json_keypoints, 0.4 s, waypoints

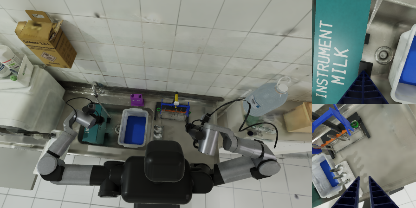R 246 -198 423, 36 1 -93, -51 -84 -20, 19. L 338 420 232, 25 3 -97, 16 -99 1, 0. Camera 53 12 1326, 37 0 -93, 2 -100 1
{"right": {"points": [202.3, -199.1, 534.4, 255.5, -182.3, 426.4, 235.9, -214.6, 418.6]}, "left": {"points": [308.1, 416.2, 348.0, 339.7, 410.3, 232.0, 336.5, 430.0, 231.8]}}

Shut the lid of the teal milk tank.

{"right": {"points": [202.5, -199.1, 534.3, 255.6, -182.2, 426.3, 236.0, -214.4, 418.5]}, "left": {"points": [308.1, 415.5, 344.8, 339.7, 409.2, 228.8, 336.5, 429.0, 228.6]}}
